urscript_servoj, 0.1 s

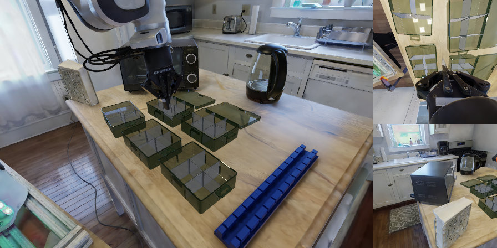R joints -46 0 21 -141 -14 140 99, 421 -231 117, -6 -16 -99, 92 -38 0, 2. Camera 9 -560 384, 71 45 -54, 52 -85 -4
servoj([-0.8030, -0.0039, 0.3584, -2.4578, -0.2377, 2.4476, 1.7214])
rq_move(250)

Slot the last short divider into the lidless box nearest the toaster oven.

servoj([-0.7659, -0.0943, 0.3894, -2.5473, -0.1814, 2.4589, 1.7632])
rq_move(255)
